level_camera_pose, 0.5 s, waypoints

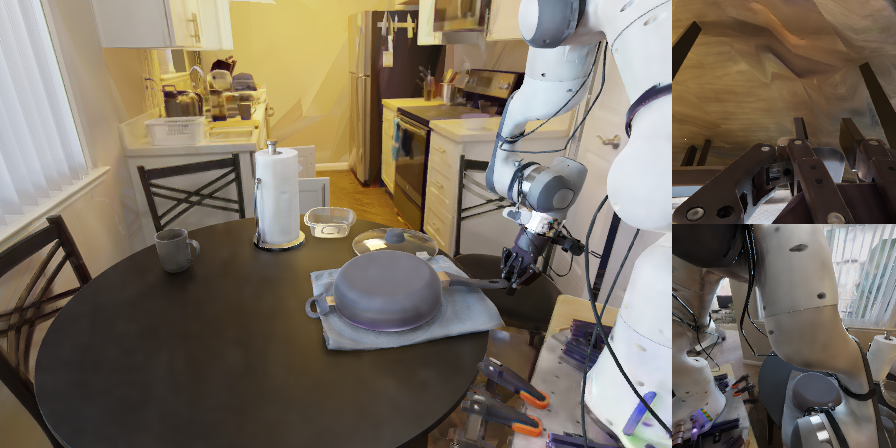R 434 565 874, -31 95 -5, 14 0 -99, 29. Camera 568, -1 39 92, 100 2 0
R608641469469595495514500401029

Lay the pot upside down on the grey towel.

R608641468469595495515499401005
